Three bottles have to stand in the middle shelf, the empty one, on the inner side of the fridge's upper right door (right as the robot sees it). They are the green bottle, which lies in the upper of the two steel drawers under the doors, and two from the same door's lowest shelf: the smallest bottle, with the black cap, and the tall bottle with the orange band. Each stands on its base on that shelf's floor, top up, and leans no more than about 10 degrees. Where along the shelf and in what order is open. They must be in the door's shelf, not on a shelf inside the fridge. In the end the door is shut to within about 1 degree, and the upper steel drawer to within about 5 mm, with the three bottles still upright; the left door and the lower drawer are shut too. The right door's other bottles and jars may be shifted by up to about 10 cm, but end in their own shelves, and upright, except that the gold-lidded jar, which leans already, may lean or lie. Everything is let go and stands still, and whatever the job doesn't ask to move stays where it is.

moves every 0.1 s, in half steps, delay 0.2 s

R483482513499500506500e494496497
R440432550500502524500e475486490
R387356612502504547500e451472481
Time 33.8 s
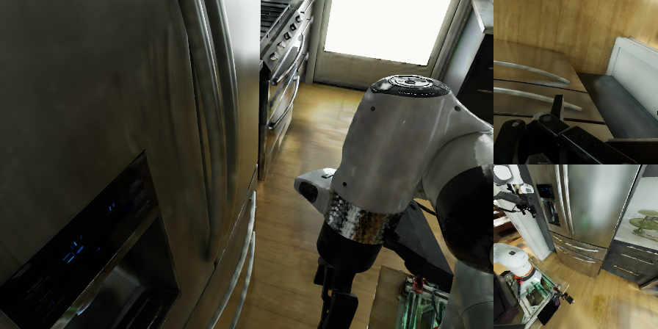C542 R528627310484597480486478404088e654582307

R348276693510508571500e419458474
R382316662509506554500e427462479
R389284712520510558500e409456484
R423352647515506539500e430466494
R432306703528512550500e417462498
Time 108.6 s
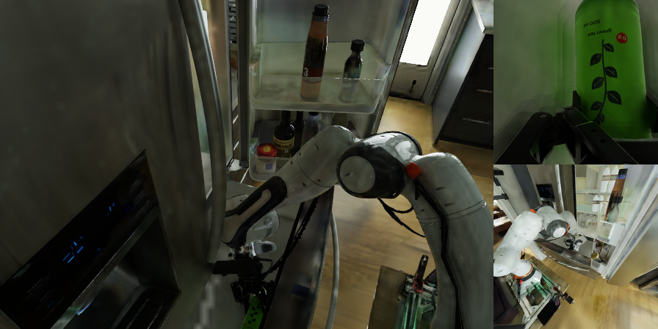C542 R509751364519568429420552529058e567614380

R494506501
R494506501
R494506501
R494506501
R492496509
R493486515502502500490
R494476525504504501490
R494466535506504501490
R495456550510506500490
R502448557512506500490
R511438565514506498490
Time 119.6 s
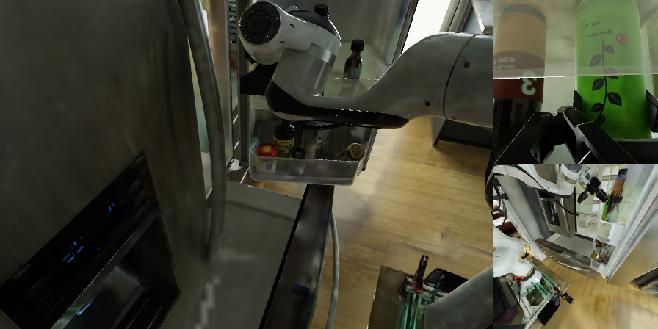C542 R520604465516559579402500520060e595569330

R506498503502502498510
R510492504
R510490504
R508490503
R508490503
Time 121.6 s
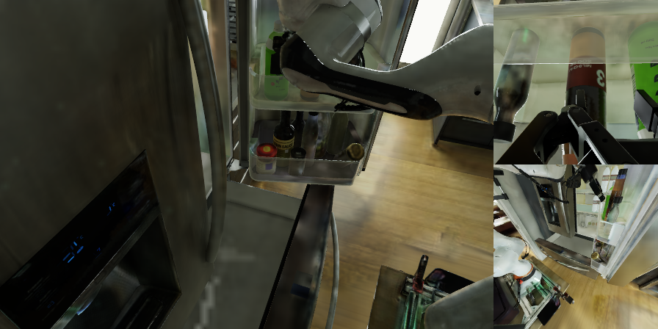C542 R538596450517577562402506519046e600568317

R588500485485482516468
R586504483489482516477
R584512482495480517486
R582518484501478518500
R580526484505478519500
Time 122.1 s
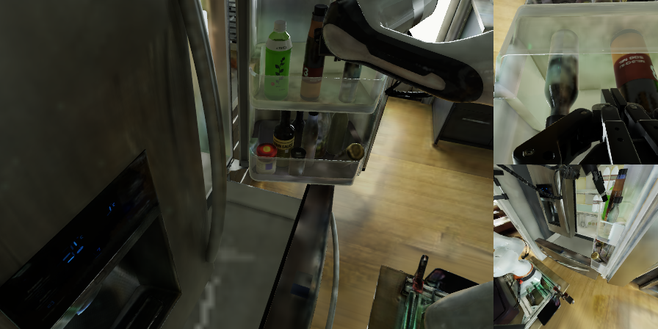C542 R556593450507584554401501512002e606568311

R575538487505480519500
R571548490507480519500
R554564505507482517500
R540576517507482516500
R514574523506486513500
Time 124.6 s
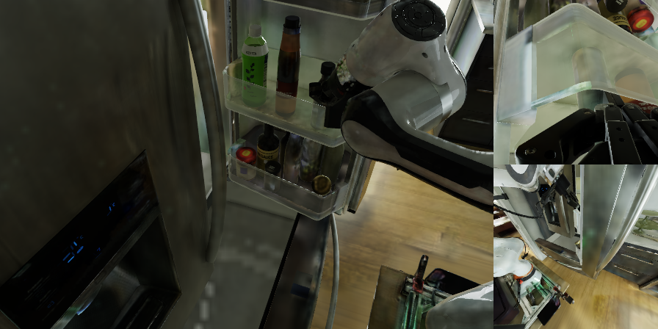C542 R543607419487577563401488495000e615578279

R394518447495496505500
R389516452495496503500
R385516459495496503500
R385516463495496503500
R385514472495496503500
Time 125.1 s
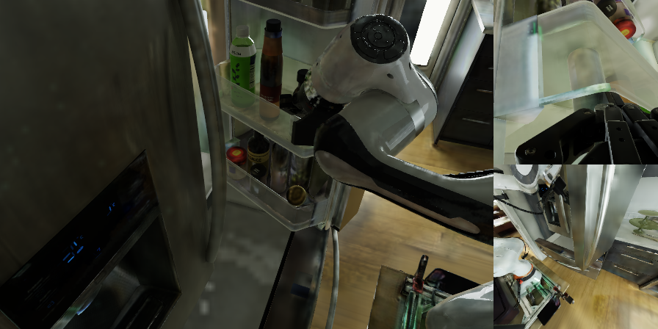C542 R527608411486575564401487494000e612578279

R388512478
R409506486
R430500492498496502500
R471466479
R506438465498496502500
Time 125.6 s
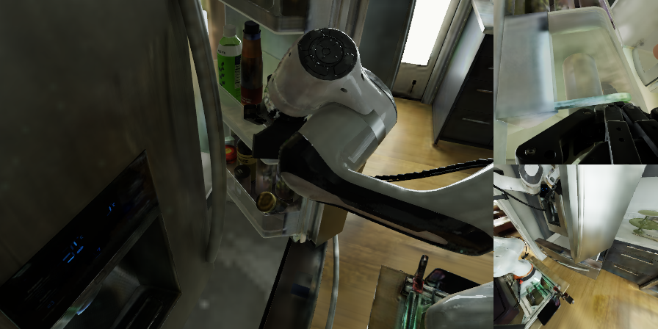C542 R510610405484575564401486492000e607576282

R518426456
R519428451
R511452461
R503474474496494501500
R498490487496494501500
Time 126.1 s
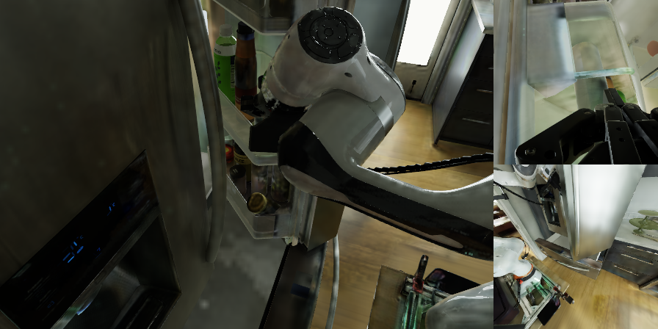C542 R510601400485575565401486492000e608577281

R497496495494494501500
R494498497494494501500
R494496497496494501500
R494496497496494501500
R494496499
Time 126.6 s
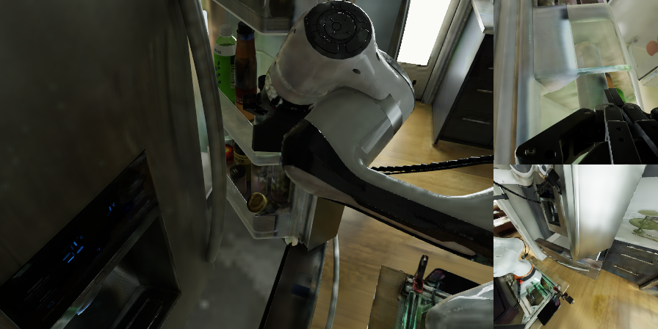C542 R511599398485575564401487492000e609578279

R494498499
R496500499
hold
hold
hold
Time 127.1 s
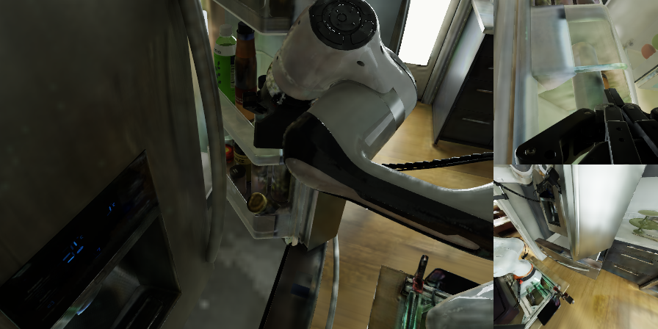C542 R510598398483576563402486490000e610577280

hold
hold
R500500500500502500517
R500500500500502500517
R500500500500502500515
R500500500502502502505
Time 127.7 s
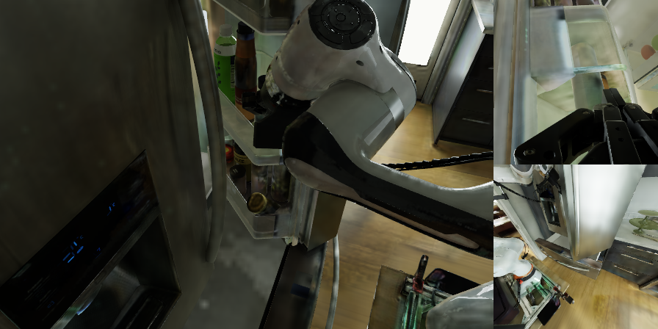C542 R510598397483576562402486490007e610577280

hold
hold
hold
hold
hold
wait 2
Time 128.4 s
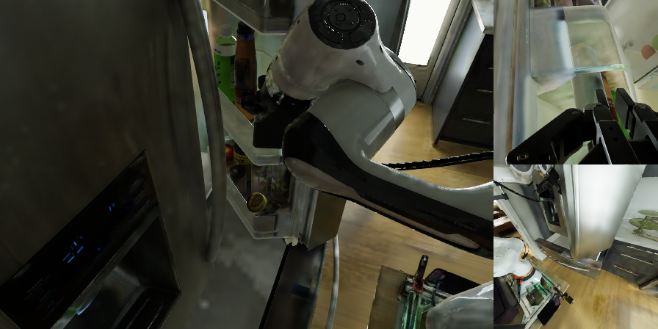C542 R510598397483576562402486490016e610577280

hold
hold
hold
hold
hold
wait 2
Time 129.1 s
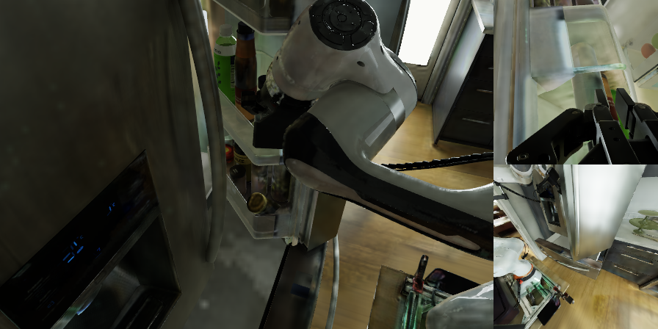C542 R510598397483576563402485490016e610577280

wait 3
R520490481489494492500
R537482462478488486500
R560472446469480480500
R572462440465474478500
R579458443465470480500
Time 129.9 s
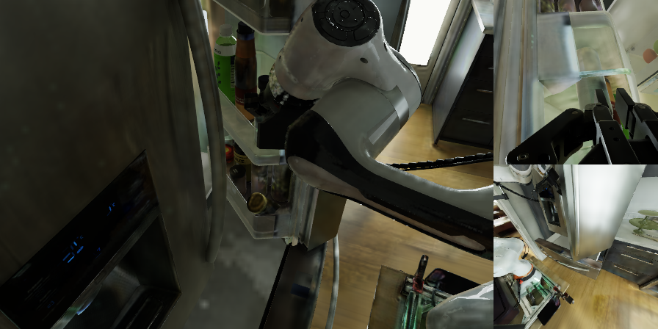C542 R513598395484579560401488489016e611578279

R582460451467468480500
R584462462469466482500
R587464469470466485500
R587464477474466487500
R588466483475466492500
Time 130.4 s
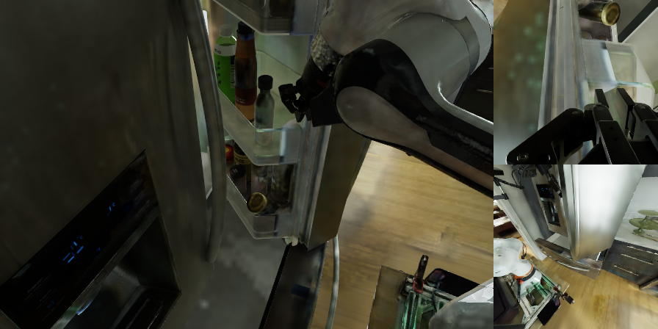C542 R528591387485589543403495476016e618577281

R590468494477464494500
R591470500478462498500
R591472504478462500500
R589480512477460504500
R586484519479460506500
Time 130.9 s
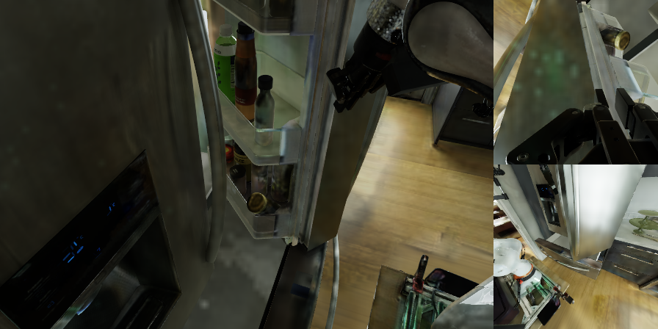C542 R545586386481594529409494459016e624577283

R582496531480456511500
R576506540479452513500
R567522548483448515500
R557534555487448516500
R549546557495448515500
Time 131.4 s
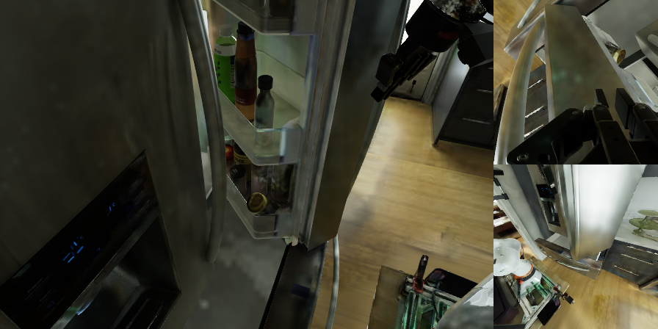C542 R562584392468594515422483440016e630577288

R543556556502448514500
R541564554510448514500
R539566554518450515500
R538570551523450518500
R538570547527452519500
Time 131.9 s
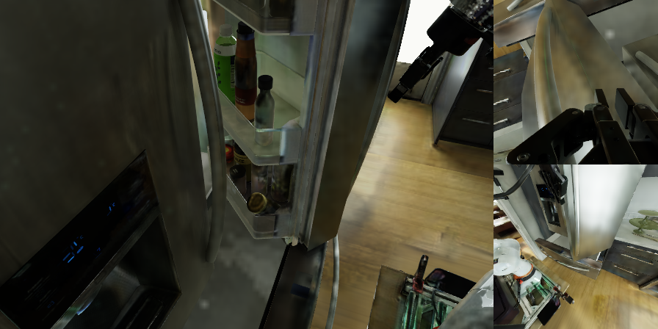C542 R573592402456590505445477419016e636576294

R537572543528454523500
R536572539530456526500
R524574539532456528500
R511574539533458530500
R478560531526466527500
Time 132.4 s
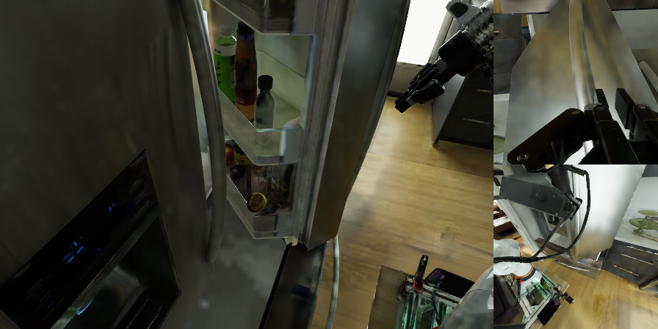C542 R582604413444583507471488405016e643579295

R451546524519474522500
R442526508512482512500
R443514498507486505500
R450508483504490503500
R450504471504492503500
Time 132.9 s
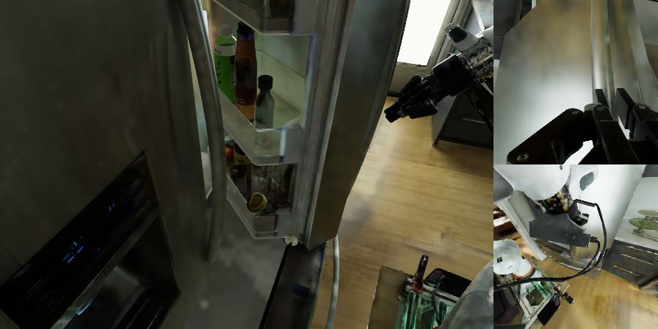C542 R579613417432573508486498401016e650582296

R437502454504492503500
R419502439502492502500
R412502436500492502500
R402504434500494502500
R399504438
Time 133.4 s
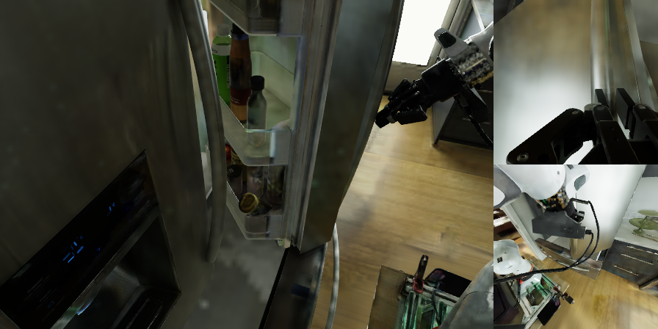C542 R572614412432573507490500400016e651584294

R403506440
R404506446498498502500
R405506453
R406506455
R402506458
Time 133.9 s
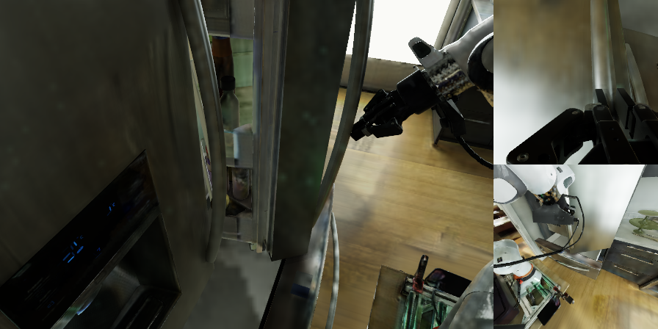C542 R555613400431572505492500400016e651586290

R397504462
R397504464
R392504469
R391506473498500500500
R391506475
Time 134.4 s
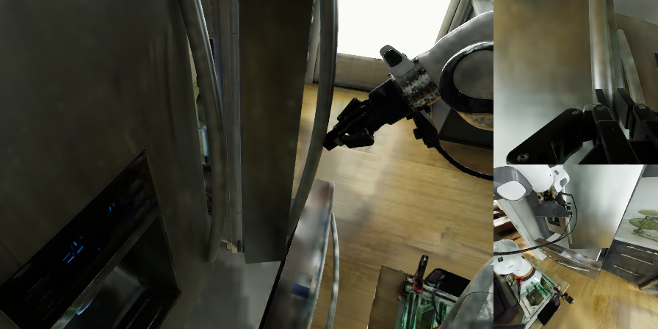C542 R539613393431572506492500400017e650585290

R388506480
R387506484498502498500
R387506486
R384506492498502498500
R385504496496502497500
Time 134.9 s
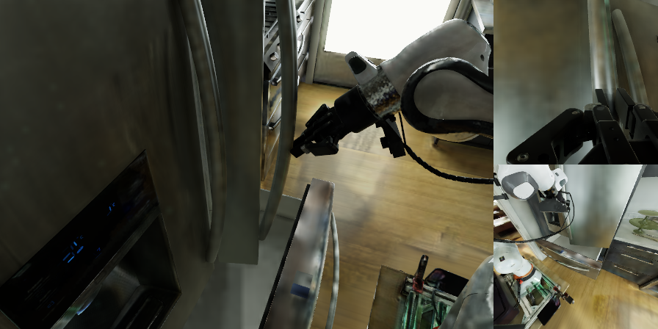C542 R522613388430571507490501401017e646581293

R392504499
R402504501496502497500
R428502506
R440502508
R448502507
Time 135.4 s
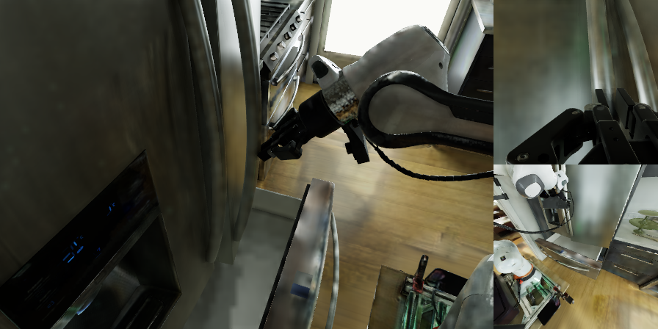C542 R507614385430571509487500401017e639576298

R454500508
R458500509
R460500509
R461500511
R463500512
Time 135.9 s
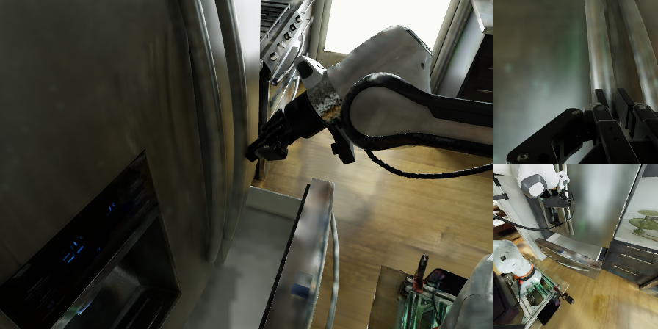C542 R501614385431572509487500401017e635574301

R463500514
R463500514
R463500516
R460500517
R460500519
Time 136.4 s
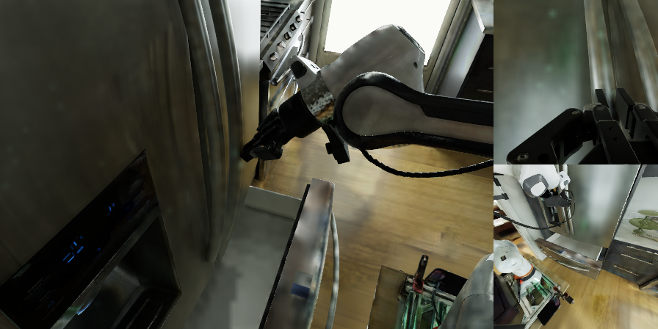C542 R499614385431572509487500401017e634573302

R464500520
R468500519
R468500519
R468500519
R468500519
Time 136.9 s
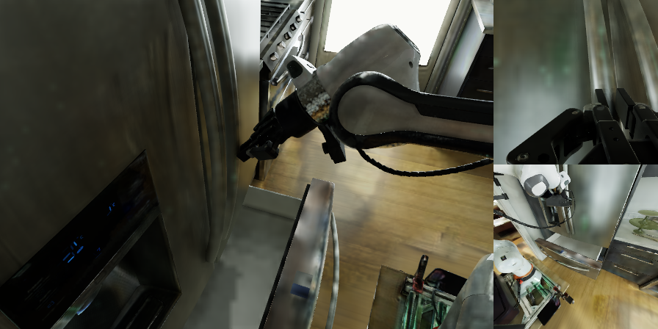C542 R498614385431572508487499401017e633573302

R468500519
R468500519
R468500519
R496504510
R524510500
R540512493500502498500
R559530488
R570546482499500496500
R572566482495498491494
R571578486496496489494
R569584490495494485495
R566588493495492483495
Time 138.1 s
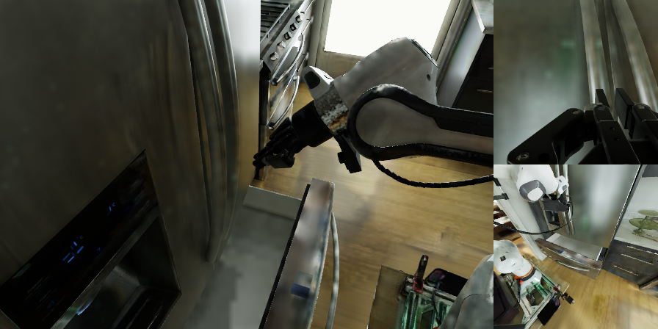C542 R507620385432572509484498401013e638575298

R564590495493490483495
R562590495493490483500
R562590497491490480500
R562588497491490480500
R562586497489490480500
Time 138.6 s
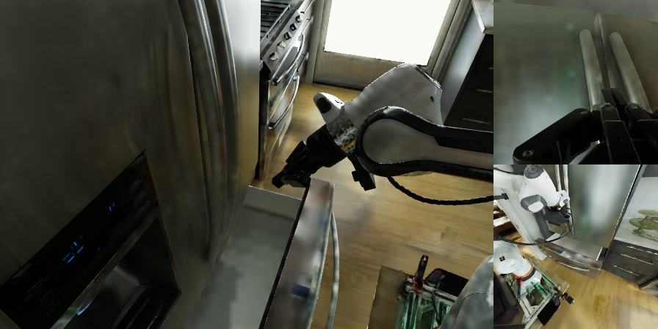C542 R517636385437577506484494402005e640577296

R559588500489490480490
R559590502489490480495
R556590504487492479496
R556592504487492479500
R556592506485490479500
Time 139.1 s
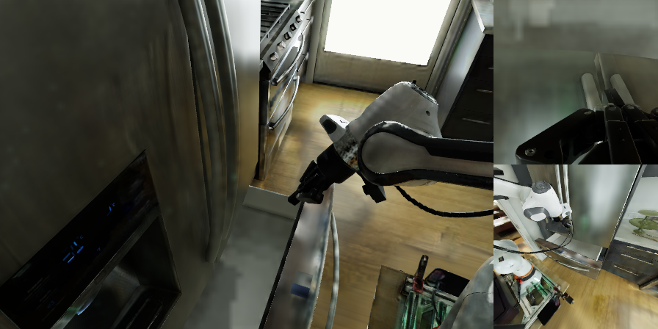C542 R527651386444583501483490402000e639577296

R556590506485490479500
R558588504485490481500
R560588503485490481500
R561586501485490481500
R561586501485490481500
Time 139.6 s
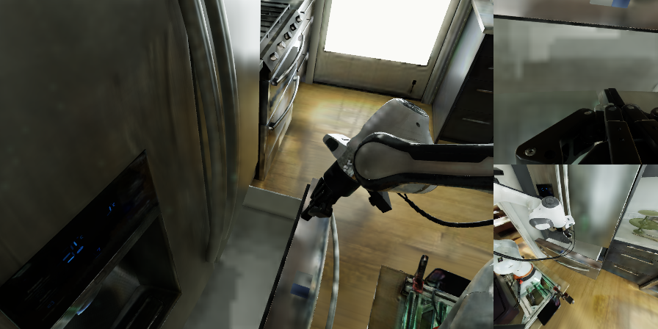C542 R536667387452588495482484403000e635574300

R561586501483490481500
R560586503483490481500
R560588503483490481500
R559590502483490481500
R556590504485492481500
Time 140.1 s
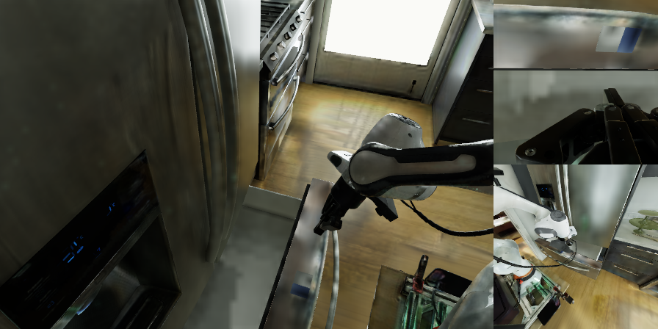C542 R546683388461591487481478404000e629571306

R554592505485492483500
R553594509487492483500
R551596513487492483500
R542600514489494484500
R534602516488494486500
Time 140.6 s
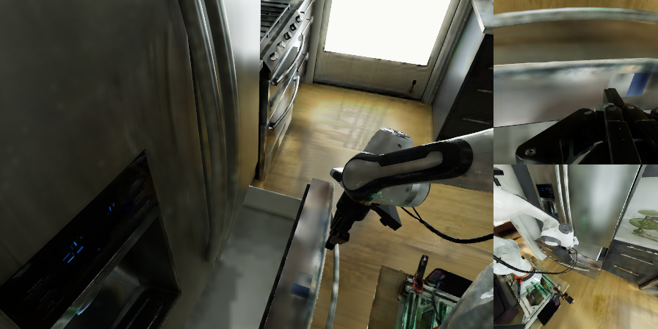C542 R555698387469593478480471406000e620568316

R527600517488494488500
R511596518490494490500
R497590520494494491500
R461564528496492497500
R433542537500492502500
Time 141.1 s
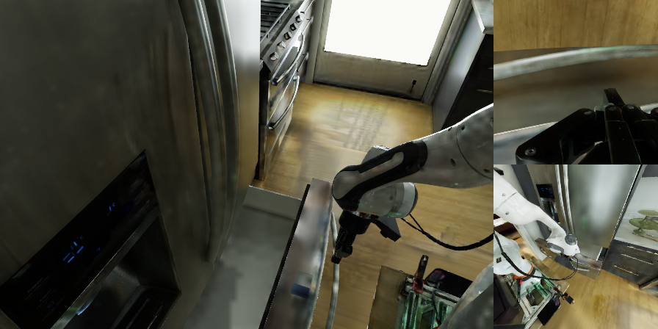C542 R562715387475593472477466409000e608568329

R426522538501492506500
R416514540503492509500
R399508545506492513500
R384504549507490516500
R373502553507490517500
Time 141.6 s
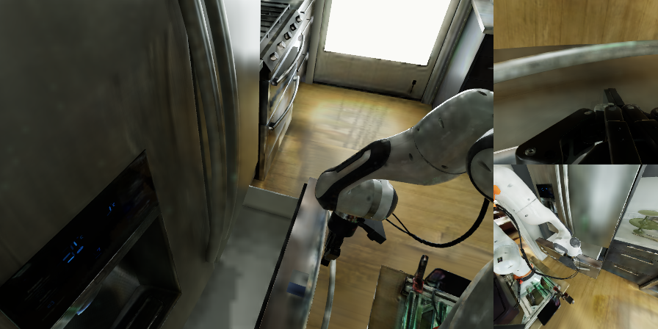C542 R555722390473592471478465409000e597570339

R369502554507492517500
R369502554507492517500
R369502554509492520500
R369504554509492520500
R369504554508494522500
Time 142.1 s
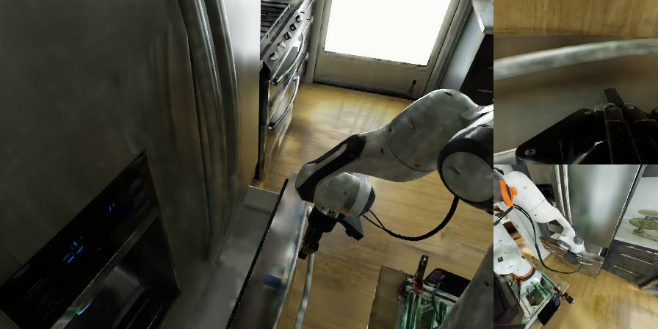C542 R538722396465590473482466408000e589573343

R369504554508494522500
R369504554508494522500
R369504552508494522500
R369504554508496522500
R369504554510496524500
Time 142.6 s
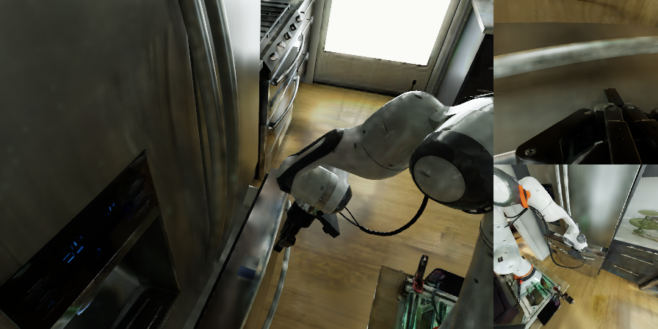C542 R521722403455586476486467407000e582577348

R371504552510496524500
R382504548508496522500
R390504546509496520500
R406504540507496517500
R419504534507496516500
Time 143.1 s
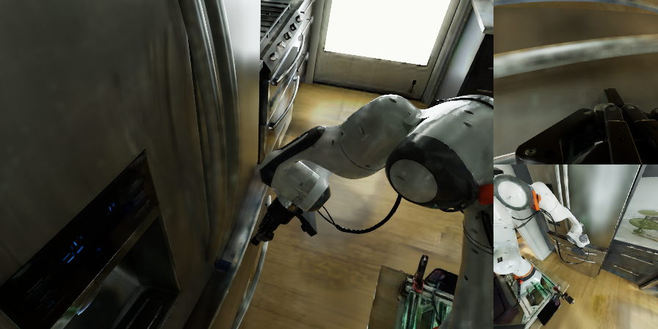C542 R504722409445581480489469406000e576582353

R430504530506496511500
R438504528505496507500
R445504527503496505500
R447504525503496505500
R447504523
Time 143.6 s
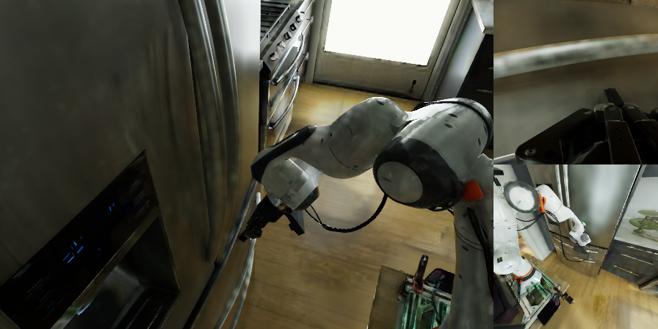C542 R496723412440578481490470405000e573585356

R448504521
R450502520
R450502520
R450502520
R450502520
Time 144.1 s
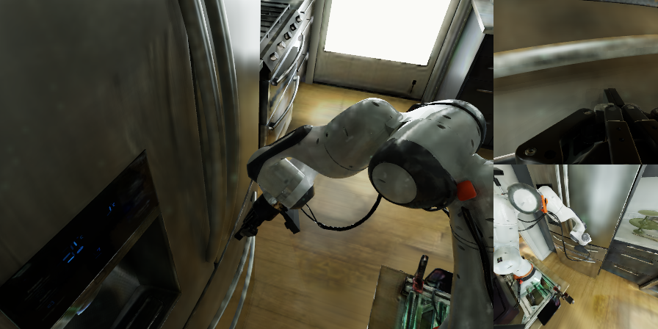C542 R492723413440578482491470405000e572587357

R452502518
R452502518
R480498509502498502514
R508496501
R523494496
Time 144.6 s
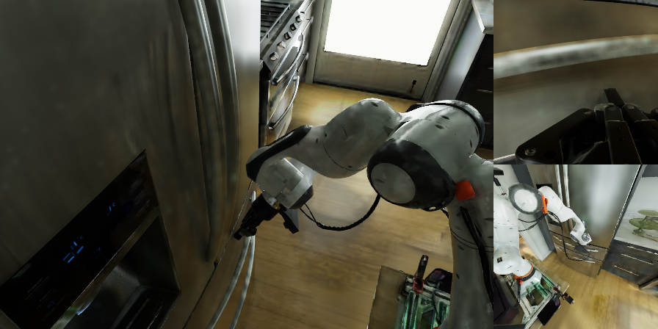C542 R492723413440578482491470405001e572587357

R548472492502496502524
R570450486502494500520
R568442484502494502537
R560440480502492502528
R537456474500490502519
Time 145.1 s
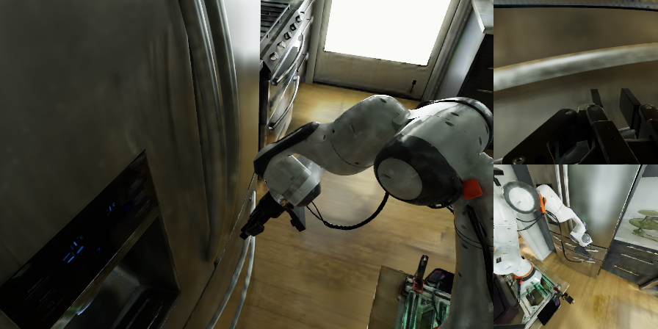C542 R498721416439578484488471405029e575585356

R521472471498488502510
R509486471498488502500
R505496474496490501500
R502498478496490501500
R500498480498490502500
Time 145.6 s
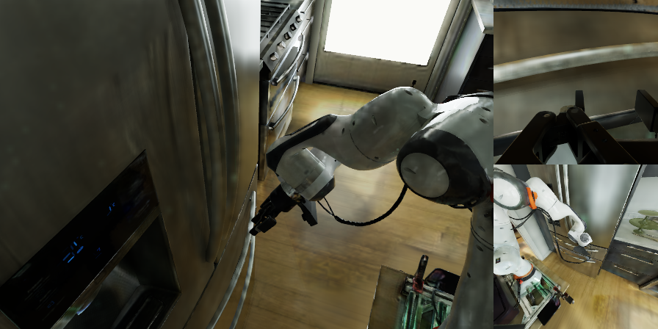C542 R504714416439578486488473405053e580580352

R500496486498492500500
R501496492500494500500
R501496496
R498498498
R498500498
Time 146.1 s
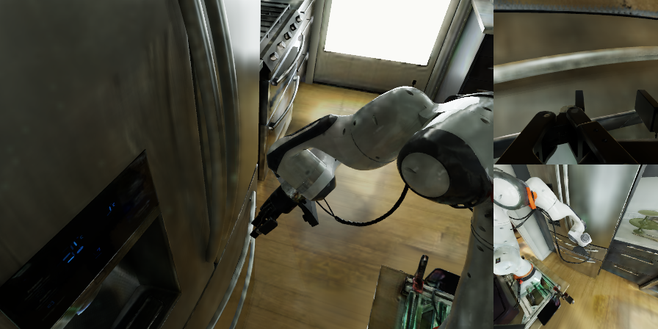C542 R505714413439577482492471405053e580580352

hold
hold
hold
hold
hold
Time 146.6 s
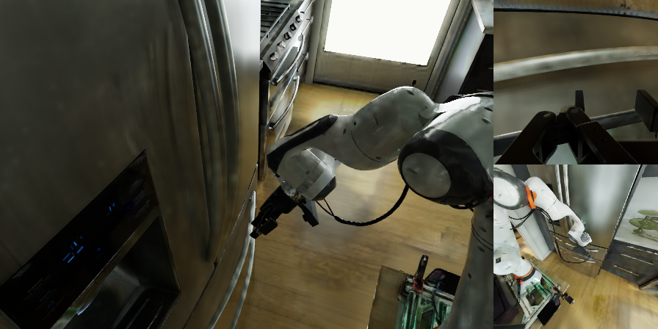C542 R504714413439577481492471405053e580580352

hold
hold
hold
hold
hold
